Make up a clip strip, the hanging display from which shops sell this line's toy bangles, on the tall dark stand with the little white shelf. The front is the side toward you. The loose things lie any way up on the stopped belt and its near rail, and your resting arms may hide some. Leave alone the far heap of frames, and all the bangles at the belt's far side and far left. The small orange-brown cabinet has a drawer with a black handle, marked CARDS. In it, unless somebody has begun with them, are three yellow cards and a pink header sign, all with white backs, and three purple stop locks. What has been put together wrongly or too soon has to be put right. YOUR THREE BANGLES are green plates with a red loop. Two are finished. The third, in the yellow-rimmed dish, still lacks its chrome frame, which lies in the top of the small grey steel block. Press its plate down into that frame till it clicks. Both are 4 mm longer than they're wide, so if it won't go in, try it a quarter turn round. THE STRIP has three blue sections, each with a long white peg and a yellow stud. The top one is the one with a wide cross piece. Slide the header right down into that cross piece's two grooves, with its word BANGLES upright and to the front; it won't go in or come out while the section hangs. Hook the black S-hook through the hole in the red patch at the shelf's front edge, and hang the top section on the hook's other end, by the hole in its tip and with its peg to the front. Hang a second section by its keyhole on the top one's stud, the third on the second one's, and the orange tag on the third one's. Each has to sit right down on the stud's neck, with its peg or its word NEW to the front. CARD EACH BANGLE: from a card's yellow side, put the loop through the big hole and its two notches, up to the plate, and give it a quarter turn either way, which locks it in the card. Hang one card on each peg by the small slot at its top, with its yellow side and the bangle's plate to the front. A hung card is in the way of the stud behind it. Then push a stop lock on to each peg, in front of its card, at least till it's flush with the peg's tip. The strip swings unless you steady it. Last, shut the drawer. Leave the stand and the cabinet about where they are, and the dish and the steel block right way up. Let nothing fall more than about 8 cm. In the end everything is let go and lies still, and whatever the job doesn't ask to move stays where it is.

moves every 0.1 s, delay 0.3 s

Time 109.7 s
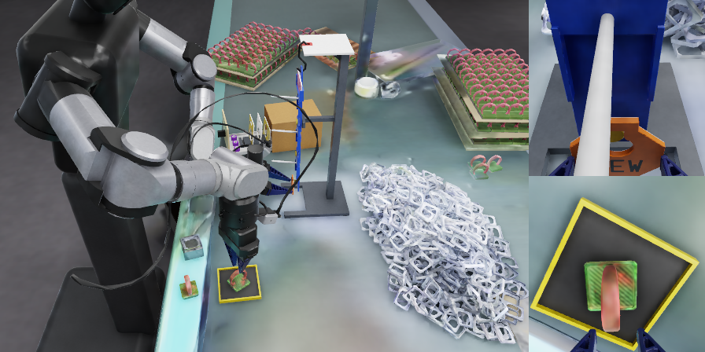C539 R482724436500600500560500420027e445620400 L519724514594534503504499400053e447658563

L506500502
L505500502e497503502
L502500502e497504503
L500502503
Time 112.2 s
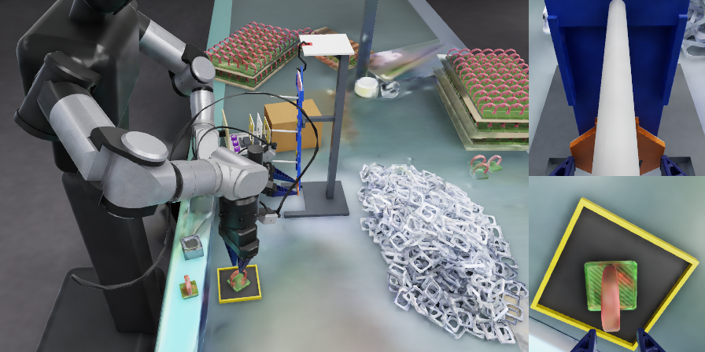C539 R482724436500600500560500420027e445620400 L522726515594534504505499400053e446659562

L499501498
L499501499
hold
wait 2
L499501500500500500514
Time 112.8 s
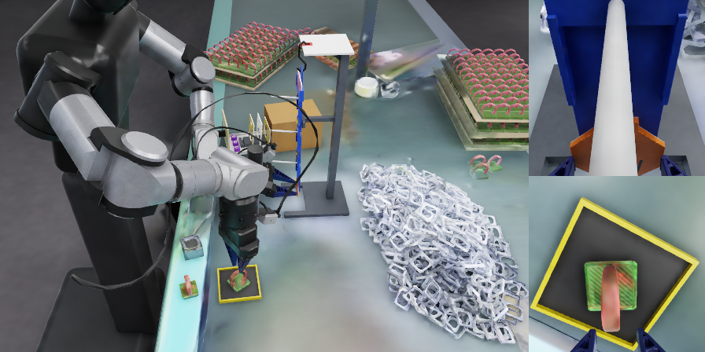C539 R482724436500600500560500420027e445620400 L522726514594534504504499400053e446659562

L499501500500500500512
L500500500500500499508
L502498500
hold
hold
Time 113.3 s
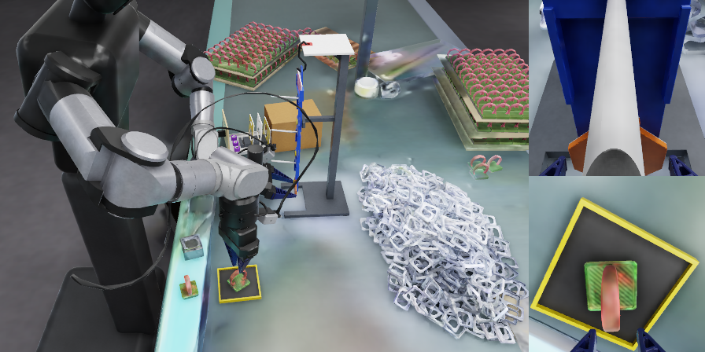C539 R482724436500600500560500420027e445620400 L522727515594534504504499400064e446659562

hold
hold
hold
hold
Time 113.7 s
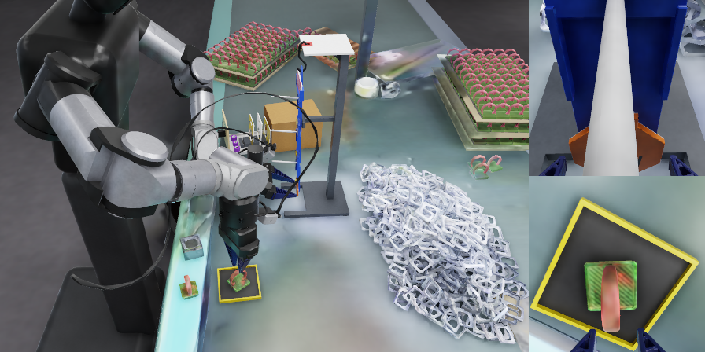C539 R482724436500600500560500420027e445620400 L522727514594534504504499400064e445660562

hold
hold
hold
hold
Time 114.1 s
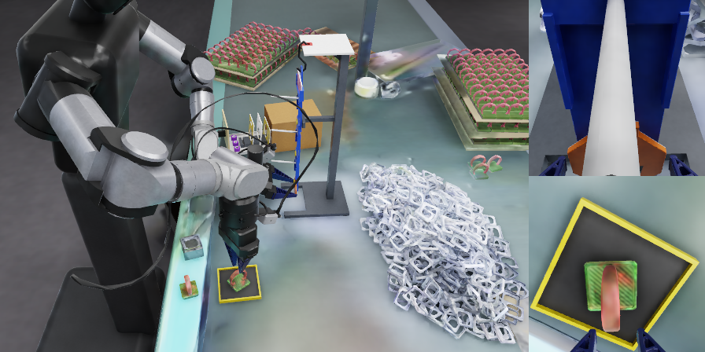C539 R482724436500600500560500420027e445620400 L522727514594533504504499400064e445660561

hold
hold
hold
hold
hold
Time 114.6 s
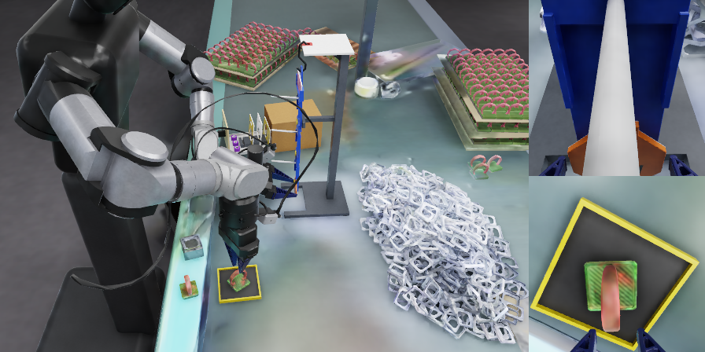C539 R482724436500600500560500420027e445621400 L522727514594533504504499400064e445660561

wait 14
R500510501
R500518501
R497519501
R498512500
R499510500
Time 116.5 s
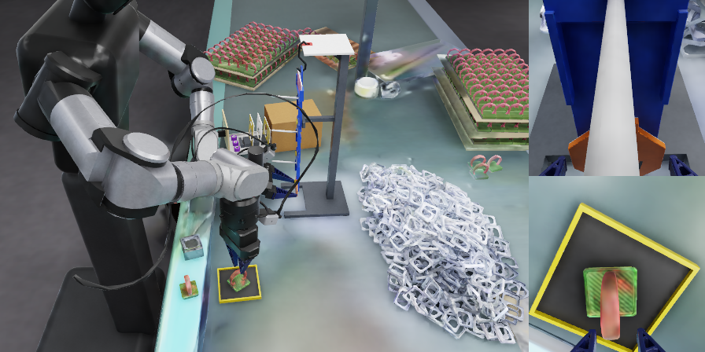C539 R483728436501600500560500420027e445622400 L522727514594533504504499400064e445660561

R500510499
R499509499
R499507499
R499507500
